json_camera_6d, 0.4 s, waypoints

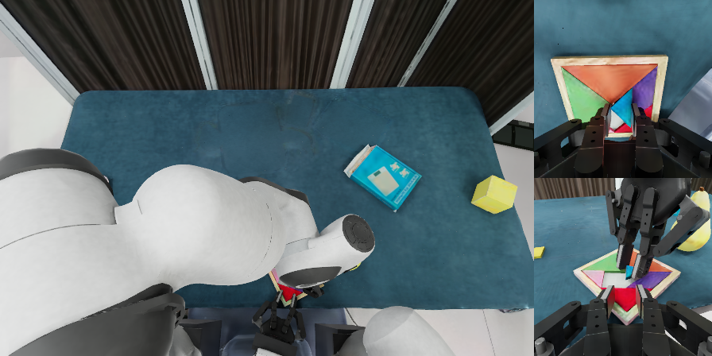R 49 312 780, 28 -62 73, 95 27 -14, 27. L 78 259 795, -25 50 83, 42 82 -38, 22. Camera 866, -1 -40 -91
{"right": {"position": [0.049, 0.312, 0.780], "rotation": [0.109, -0.734, -0.671, 0.953, 0.270, -0.141], "gripper": 0.027}, "left": {"position": [0.078, 0.259, 0.795], "rotation": [0.872, -0.257, 0.416, 0.423, 0.825, -0.376], "gripper": 0.022}}

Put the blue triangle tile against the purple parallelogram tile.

{"right": {"position": [0.049, 0.333, 0.802], "rotation": [0.131, -0.784, -0.607, 0.951, 0.273, -0.148], "gripper": 0.027}, "left": {"position": [0.081, 0.260, 0.795], "rotation": [0.871, -0.256, 0.420, 0.424, 0.824, -0.376], "gripper": 0.000}}
